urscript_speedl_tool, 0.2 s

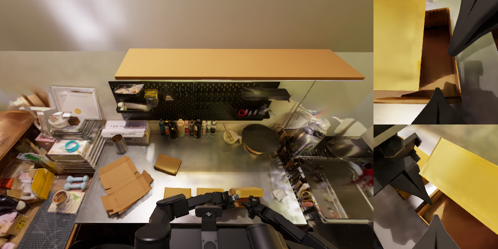R 358 1143 375, -58 57 59, 72 1 70, 0. L 312 1182 397, 77 63 10, 4 11 -99, 0. Camera 1235, 0 73 68, 100 0 0

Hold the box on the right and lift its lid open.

speedl(in_tool([0.139, 0.096, 0.037, 0.00, -0.02, 0.05]), a=5) # right
rq_move(255) # right
speedl(in_tool([0.003, 0.000, -0.001, 0.00, 0.00, 0.00]), a=5) # left
rq_move(255) # left
